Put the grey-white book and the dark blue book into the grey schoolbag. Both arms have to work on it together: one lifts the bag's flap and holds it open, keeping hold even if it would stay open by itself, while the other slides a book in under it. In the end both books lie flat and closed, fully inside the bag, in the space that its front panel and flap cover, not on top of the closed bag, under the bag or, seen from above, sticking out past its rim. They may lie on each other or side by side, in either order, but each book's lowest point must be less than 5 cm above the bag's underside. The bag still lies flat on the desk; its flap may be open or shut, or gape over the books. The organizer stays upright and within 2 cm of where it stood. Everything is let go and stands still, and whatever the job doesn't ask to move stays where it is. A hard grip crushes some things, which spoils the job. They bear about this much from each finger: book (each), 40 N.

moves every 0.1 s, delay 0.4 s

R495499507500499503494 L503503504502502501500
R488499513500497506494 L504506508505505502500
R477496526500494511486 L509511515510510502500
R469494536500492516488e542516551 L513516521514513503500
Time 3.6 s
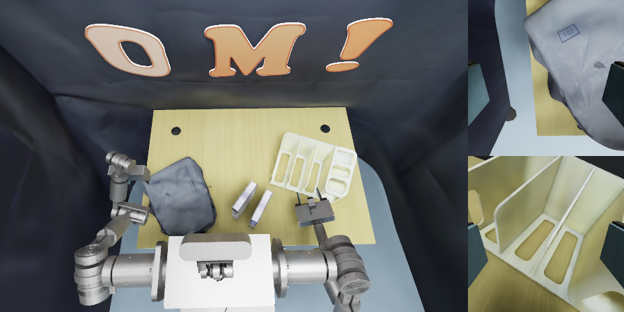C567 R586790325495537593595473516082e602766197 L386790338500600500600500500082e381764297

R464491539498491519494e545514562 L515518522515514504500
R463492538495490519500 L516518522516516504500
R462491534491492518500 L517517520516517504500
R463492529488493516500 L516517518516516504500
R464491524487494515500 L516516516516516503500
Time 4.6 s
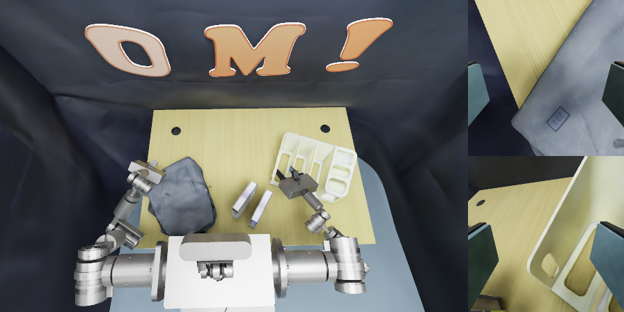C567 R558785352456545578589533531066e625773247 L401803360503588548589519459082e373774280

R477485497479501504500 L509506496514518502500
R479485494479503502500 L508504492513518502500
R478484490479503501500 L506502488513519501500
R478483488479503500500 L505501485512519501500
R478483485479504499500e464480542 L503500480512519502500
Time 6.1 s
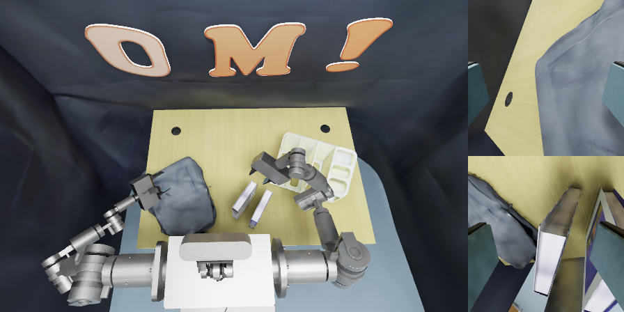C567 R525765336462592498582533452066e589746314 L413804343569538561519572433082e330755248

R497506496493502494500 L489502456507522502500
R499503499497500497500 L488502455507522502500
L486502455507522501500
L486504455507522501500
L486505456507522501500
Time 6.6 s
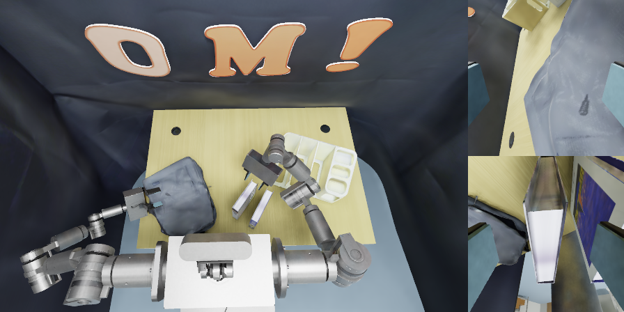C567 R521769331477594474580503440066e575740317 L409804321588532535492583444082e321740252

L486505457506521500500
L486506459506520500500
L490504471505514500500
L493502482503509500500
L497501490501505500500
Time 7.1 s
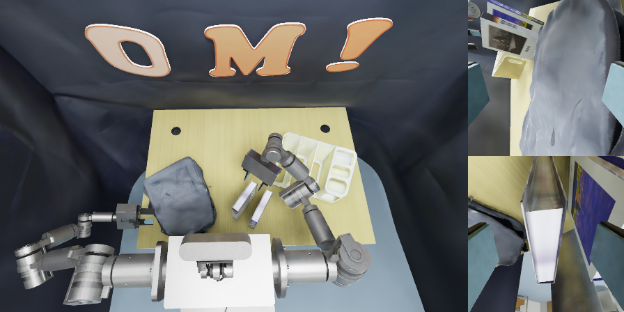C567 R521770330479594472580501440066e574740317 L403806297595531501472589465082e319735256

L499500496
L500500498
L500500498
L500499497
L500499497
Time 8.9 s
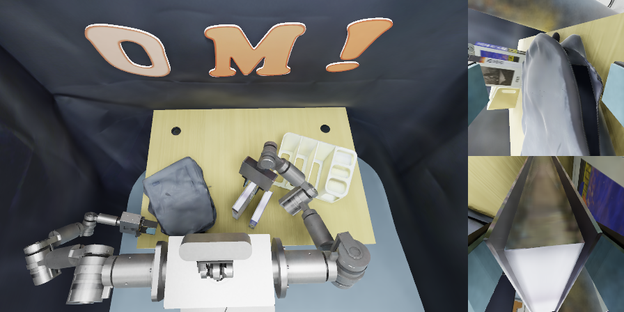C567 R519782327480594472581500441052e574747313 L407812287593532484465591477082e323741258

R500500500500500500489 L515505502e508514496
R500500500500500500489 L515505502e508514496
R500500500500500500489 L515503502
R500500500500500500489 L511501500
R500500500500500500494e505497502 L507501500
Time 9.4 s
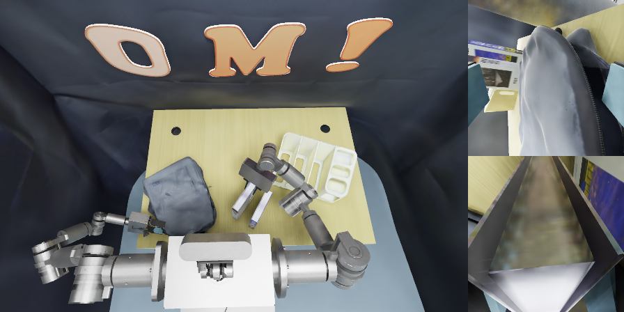C567 R519783327480594472581500441033e574748312 L415815288593532484465591478082e325747259

R500500500500500500494e505497502 L503501500
R501501501500500500494
R499500500500500500504
hold
hold
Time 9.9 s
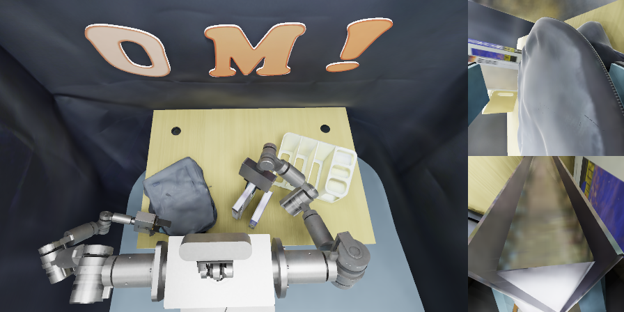C567 R519783327480594472581500441029e575747313 L420817288594531484466591477082e328751258

R500496500 L501497500497499498500
R500491500 L501494500495498496500
R499482502500503501500 L502489500491496493495
R498475505500507501500 L503484500487494489495
R497478511500515501500 L501482503486493487489
R496484515500521501500 L498483505485492487490
R497490517500523501500 L495483508485491487489
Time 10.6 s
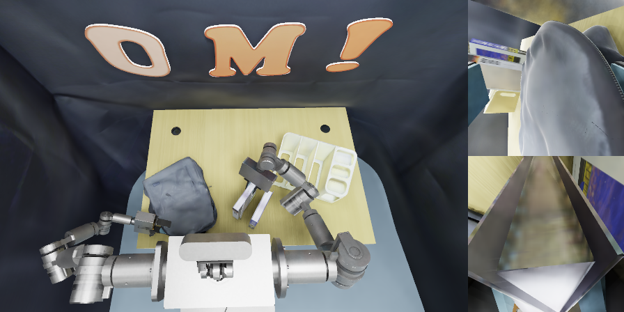C567 R519781327480594472580499441029e575746314 L421815288595527484470591472081e329752258

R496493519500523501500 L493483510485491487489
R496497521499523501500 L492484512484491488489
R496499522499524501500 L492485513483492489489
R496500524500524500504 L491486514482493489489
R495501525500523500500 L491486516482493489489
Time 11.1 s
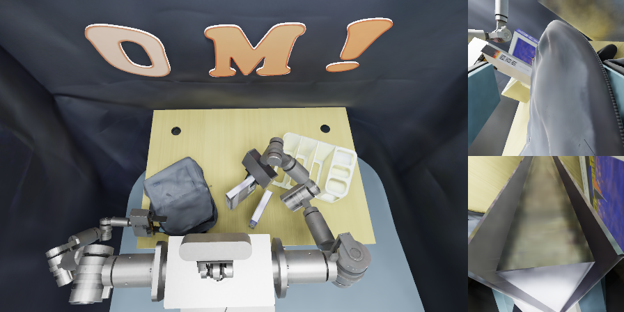C567 R517772333471593480557500418029e576743315 L420805291600499495498584446064e332757255

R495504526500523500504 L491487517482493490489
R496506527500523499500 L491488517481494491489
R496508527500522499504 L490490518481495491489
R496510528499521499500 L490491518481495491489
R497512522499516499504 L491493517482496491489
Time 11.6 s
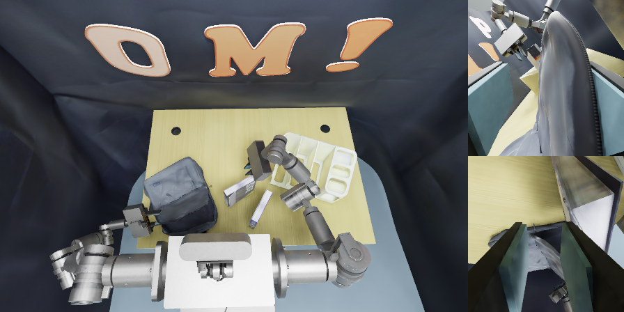C567 R515772347464593495515500401021e576744315 L415797299597479513524560424044e334760253

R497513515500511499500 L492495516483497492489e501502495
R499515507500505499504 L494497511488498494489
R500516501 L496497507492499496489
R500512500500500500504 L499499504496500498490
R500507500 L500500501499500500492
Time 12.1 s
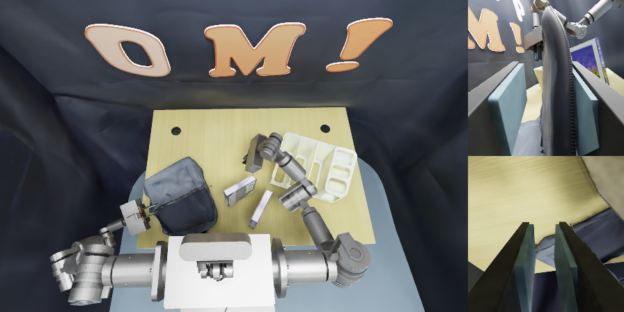C567 R513777360465594507478499402012e573744315 L410792308590470531539525411024e334760251

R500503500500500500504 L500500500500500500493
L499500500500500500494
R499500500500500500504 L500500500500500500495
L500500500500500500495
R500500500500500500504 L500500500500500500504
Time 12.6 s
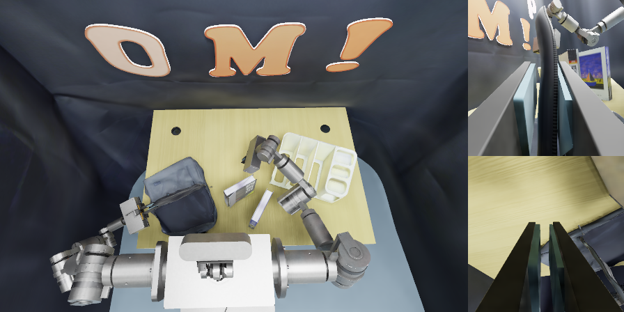C567 R513782361466594508476499403004e573746314 L409791311588469536541514410011e334760250

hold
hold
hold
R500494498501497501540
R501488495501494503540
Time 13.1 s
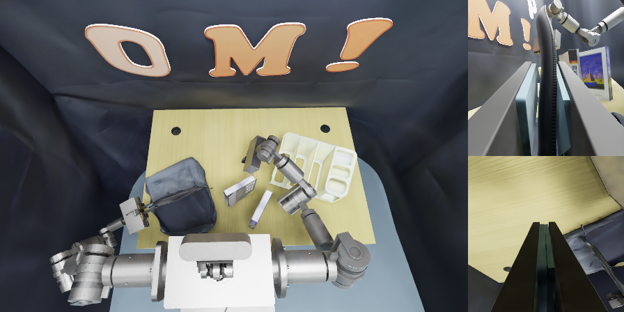C567 R513783361466594508476499403000e573746314 L409791311588469536541514410010e334760251

R502476490502487506540
R504467485504481508533
R508469479504479508517
R511474475503478508500
R514481471501477506500
R517488467500477503500
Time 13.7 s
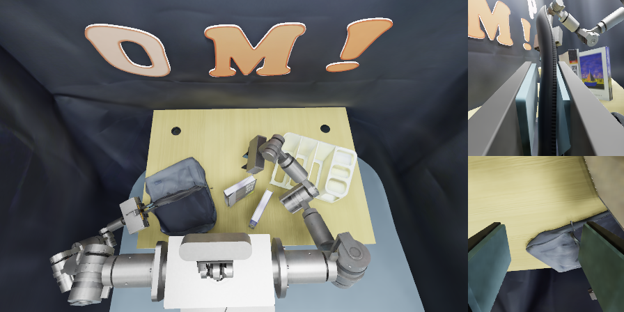C567 R513776358460591504490501400055e576746314 L409791311588469536541514410010e334760251

R511499470499478500500
R504509474498480498500
R497515483498487497500
R493517492498493496500
R495510497498497498500
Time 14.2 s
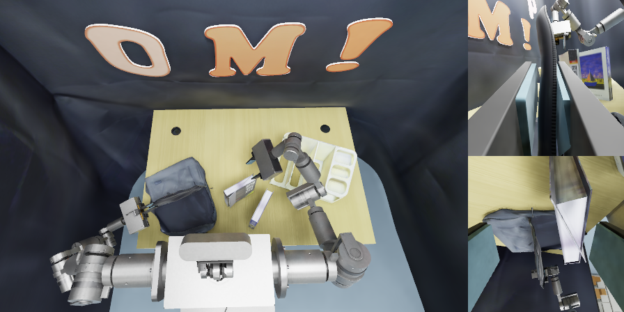C567 R520766342452587487533504406066e583745315 L409791311588469536541514410010e334760251

R498502499
hold
hold
R498504500
R496508499500499500500
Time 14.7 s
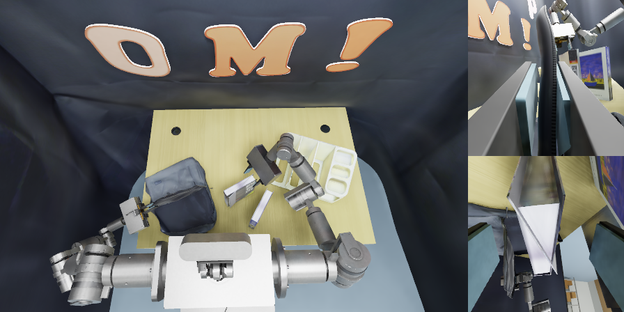C567 R519771336459588476549499413066e581745315 L409791311588469536541514410010e334760251

R492515497500499500494
R489521496500499500494
R490522494500499500489
R491520494500500500489
R494514496500500500489
R497508497500500500492
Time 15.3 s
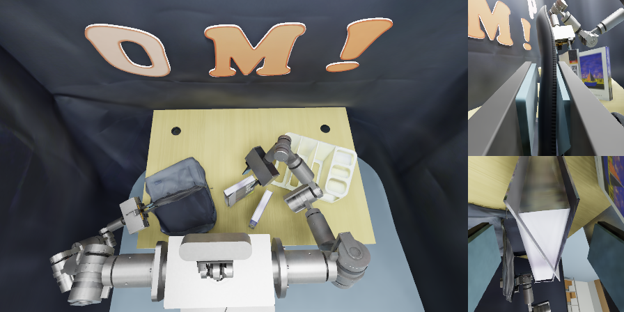C567 R516776336459588476550500413062e580748313 L409791311588469536541514410010e334760251

R498503499500500500489
R499501499500500500489
R500500500500500500489
R500500500500500500489
R500500500500500500489
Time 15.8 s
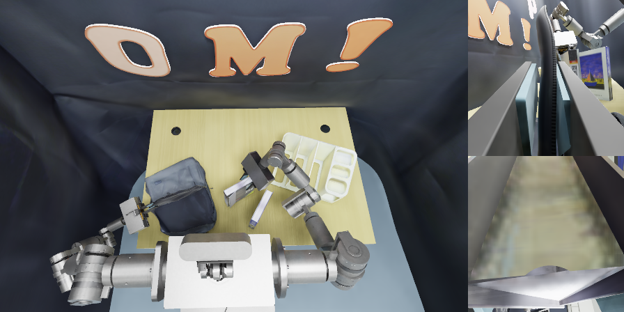C567 R513783334459588476550500413045e578752310 L409791311588469536541514410010e334760251

R500500500500500500489
R500500500500500500489
R500500500500500500494
R500500500500500500494
R500500500500500500494
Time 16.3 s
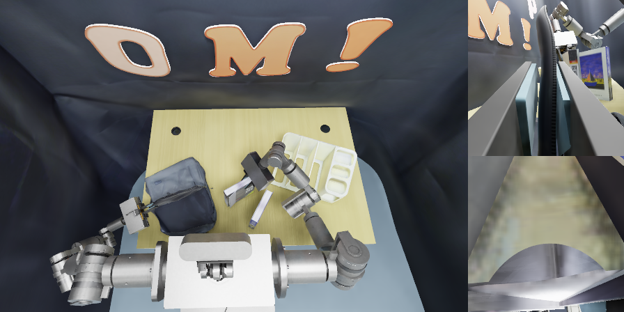C567 R513783333459588476550500413029e578752310 L409791311588469536541514410010e334760251

R500500500500500500504
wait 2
R500496500
R500492500
R499481504500503500500
R498472508500506500500
R497475518500513500500
R496480526501519500500
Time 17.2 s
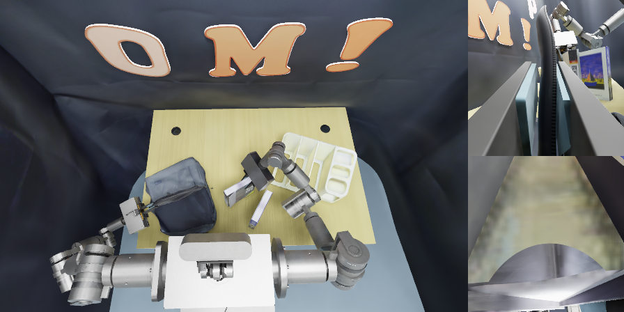C567 R513783334459588476550500413029e578751311 L409791311588469536541514410010e334760251

R496488528501521500500
R496494529500522501500
R496501529500522500500
R496505529500522500500
R497509528500521500500
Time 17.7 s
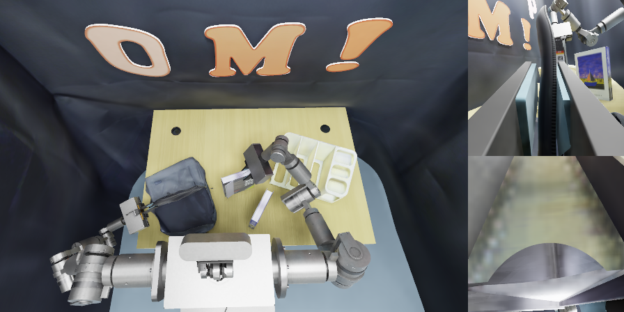C567 R512772342455588486529499404029e577746314 L409791311588469536541514410010e334760251

R498513527500520500500
R498517519500515500500
R499519512499510500500
R499517505499505500500e505505497
R500515500e507505497
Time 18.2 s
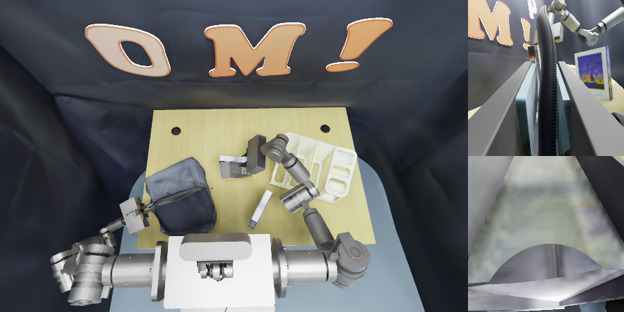C567 R510773358453588506487500401029e576746314 L409791311588469536541514410010e334760251

R502511500
R500507500
R500503500
hold
hold
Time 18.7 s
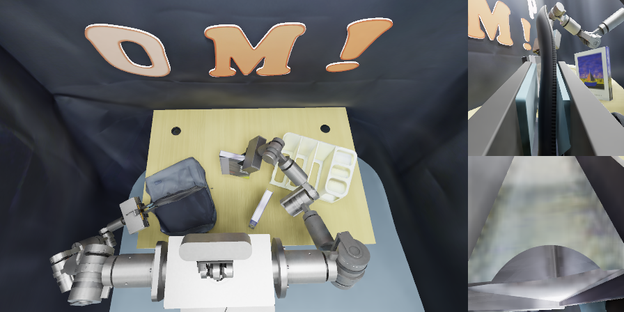C567 R509782362454588511475498403029e576749312 L409791311588469536541514410010e334760251

hold
hold
R500500500500500500524
R500500500500500500524
R499500500500500500512
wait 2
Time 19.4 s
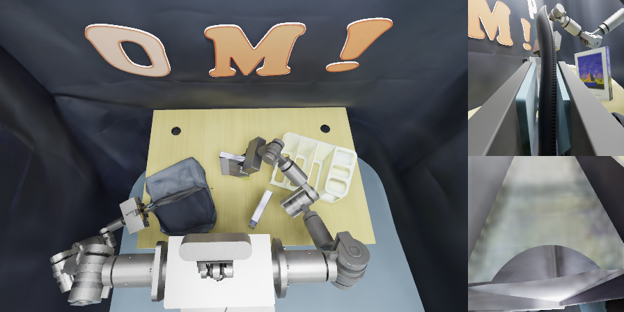C567 R509783362454588511475499403035e577750311 L409791311588469536541514410010e334760251

hold
R503494499
R505489499
R510479498501500500508
R515471496501500500508
R514470495504499500508
R511471494506497500505
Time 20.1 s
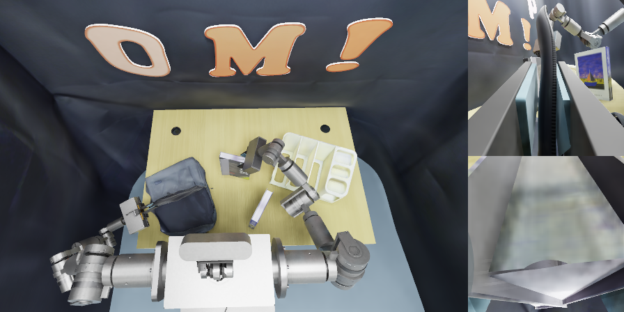C567 R510782362455588511475499403053e577750312 L409791311588469536541514410010e334760251

R500484489511493500500
R489496486517490500500
R489505483518488499500
R491508484518487500500
R496510486516485500500
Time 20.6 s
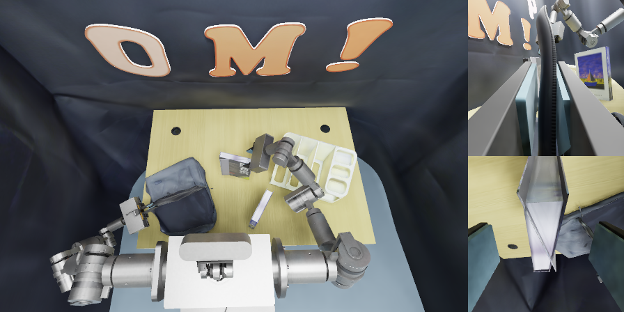C567 R515768359454587516479507403065e581748313 L409791311588469536541514410010e334760251

R501512487515484500500
R508509488513483501500
R512509487511482500500
R518504487507480499500e525506489
R522501486504479499500e525499495
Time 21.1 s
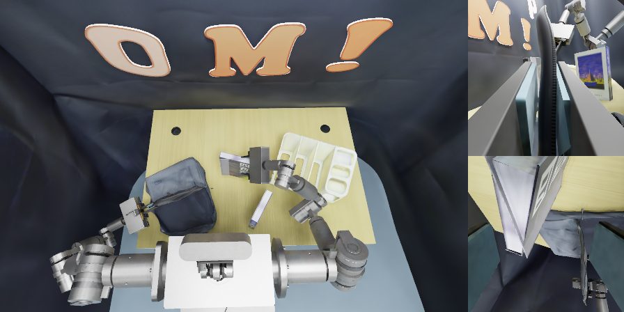C567 R511770351447579531503539408065e587758305 L409791311588469536541514410010e334760251

R525494486500480498500
R529491483497479496500
R529487482494480495500
R529487480491482494500
R526489479489483493500
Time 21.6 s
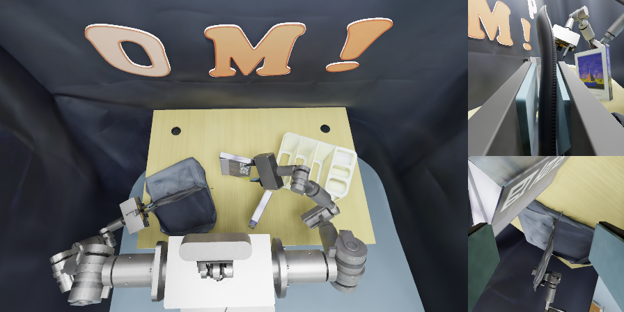C567 R519772343437575520536551422065e601761300 L409791311588469536541514410010e334760251

R525492477488484492500
R521496477487485491500e488486514
R517500477486486490500e482491513
R505507479486488490500
R498513484487490490500
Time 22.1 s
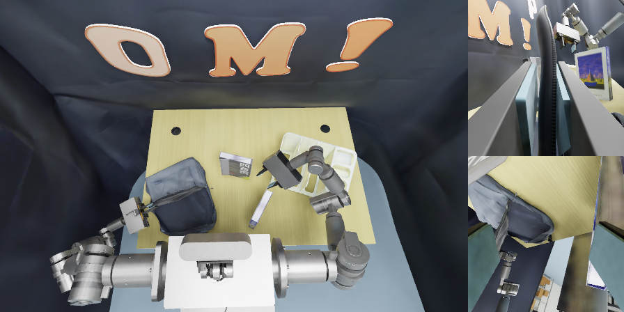C567 R534767332444582485567534434065e607749308 L409791311588469536541514410010e334760251

R496512489491492492500
R497508493494495495500e479503502
R499504496497498498500e487505500
R498501498
hold
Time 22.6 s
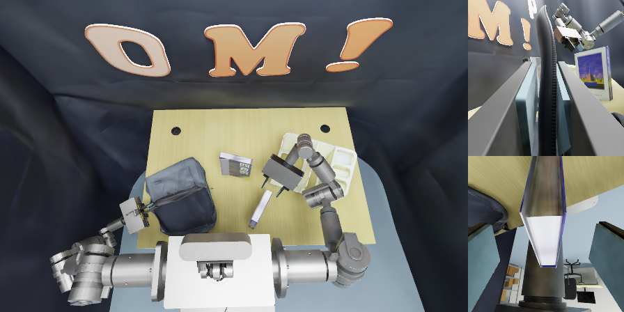C567 R540771322467583455584505447065e599744314 L409791311588469536541514410010e334760251

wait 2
R498504499
R496507497
R494513493500499500494
R493519490500499500494
R493520489500499500489e491519489
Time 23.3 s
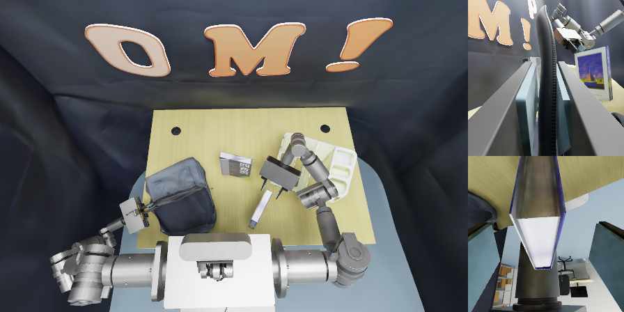C567 R539773320471582450586500450065e594745314 L409791311588469536541514410010e334760251

R494518489500499500489e490519488
R495511491499500500489
R497507495499500500492
R498503498500500500489
R500501499500500500489
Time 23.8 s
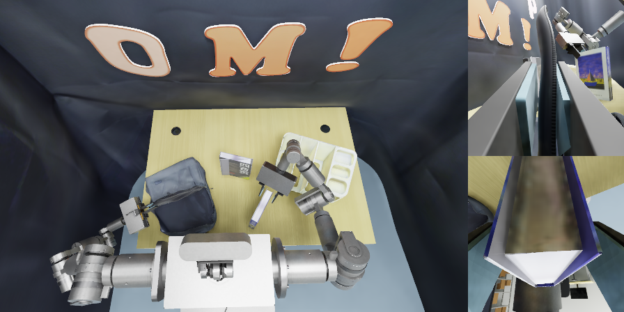C567 R536781316472582450587500450054e592751311 L409791311588469536541514410010e334760251

R500500500500500500489
R500500500500500500489
R500500500500500500489
R500500500500500500489
R500500500500500500489
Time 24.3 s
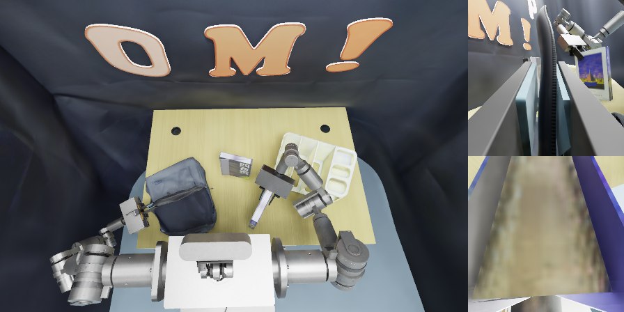C567 R535783314472582450587500451036e591754308 L409791311588469536541514410010e334760251

R500500500500500500494
R500500500500500500494
R500500500500500500494
R500500500500500500504
hold
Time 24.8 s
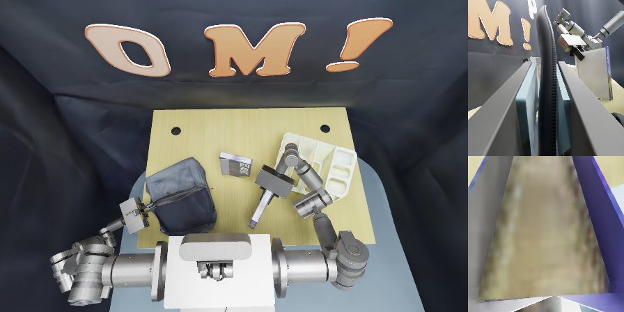C567 R535783314472582450587500451029e591754308 L409791311588469536541514410010e334760251

hold
R500495500
R500491500
R496482498499503501500
R493473496497506502500
R486470493494512503500
R480470491491517504500e493505497
R480468490490519504500e493507497
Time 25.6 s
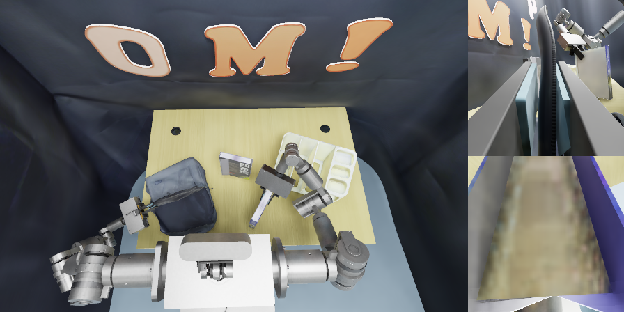C567 R535781314471581450586499449029e591754309 L409791311588469536541514410010e334760251

R481466489489519504500
R484464491488518503500
R487463492487518502500
R488463494487518501500
R488464495487518500500
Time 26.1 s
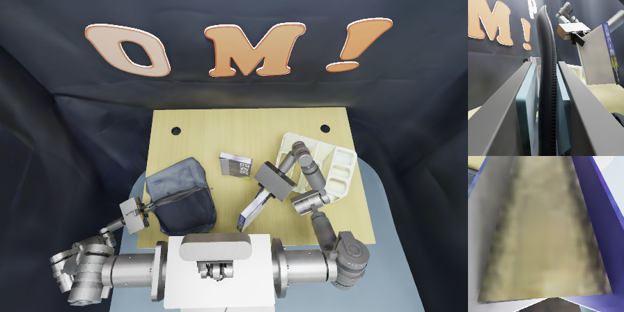C567 R527764310453572449569494428029e589753310 L409791311588469536541514410010e334760251

R486466497486518500500
R485468498486517499500
R484472499487517498500
R482474500487518498500
R479479502487518497500e489496504
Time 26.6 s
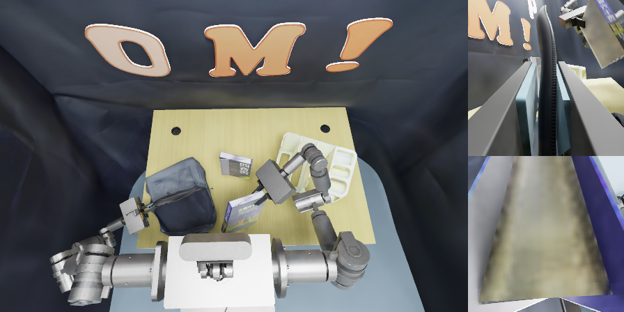C567 R519745305434558452540473413029e590752311 L409791311588469536541514410010e334760251

R477483503488518496500e486495504
R474486502488517497500
R472491503488518496500
R468497503489518495500
R466500503489518495500
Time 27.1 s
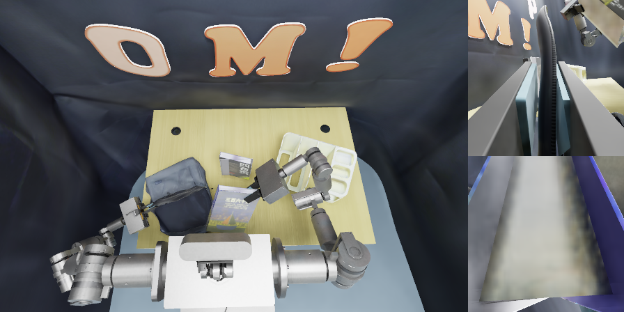C567 R510731306422550463508449415029e588749313 L409791311588469536541514410010e334760251

R464506500489518494500 L500498500
R463512498490518493500 L500496500
R463520490489517493500 L499492501500499500500
R464527484487516494500 L499490502
R469535476486513494500e482515484 L499488502500499500500
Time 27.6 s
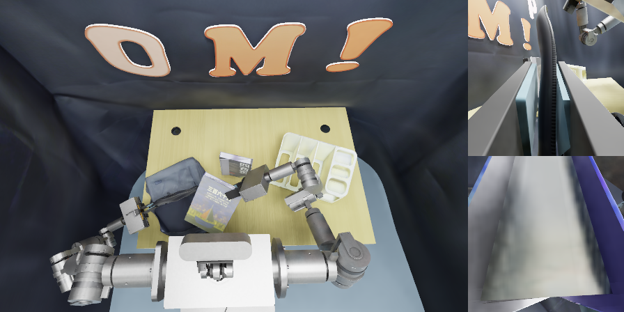C567 R493728308417552481474432432029e579748313 L409791311588469536541514410010e334760250

R475539471486511495500e489519482 L499487502
R481543472485511496500 L499487501500498500500
R483544472483510498500 L499487501
R485545479481510500500 L499488501
R487546488481512501500e513532465 L499489502500499500500
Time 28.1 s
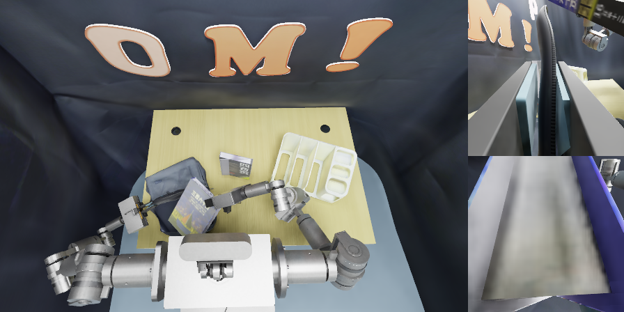C567 R475742300420559493448424461029e567752307 L409786311588469536542514410010e331757249

R489547500482514503500e520530464 L499492501
R491546509483514505500 L499494500
R494543513485515507500 L500497500
R495542516487516509500
R497540514488516509500
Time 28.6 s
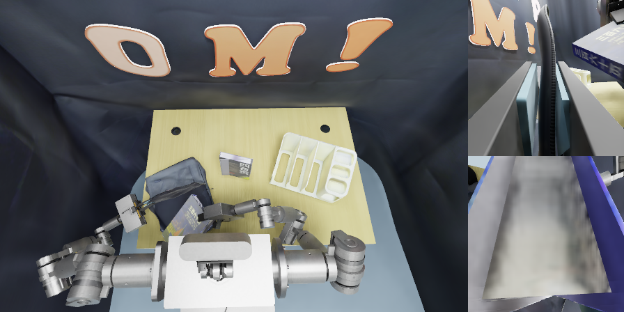C567 R466765290418557491443418499029e567769289 L408780312587469539544514411010e328753248

R499536512489516509500
R500526508492511507500
R500517504495506505500
R500507502498503502500
R500502500
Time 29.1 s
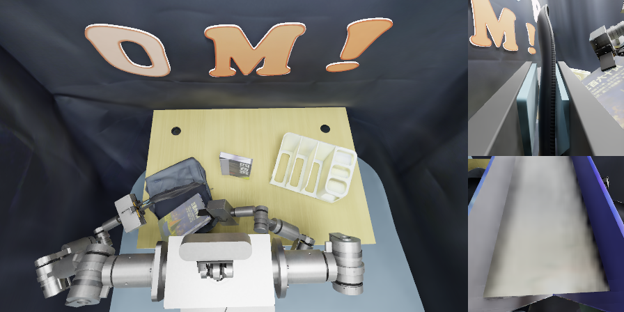C567 R463787298410543503461415535029e576781267 L408779312587469539544514411010e327752247

hold
hold
hold
hold
R498504504501501501500
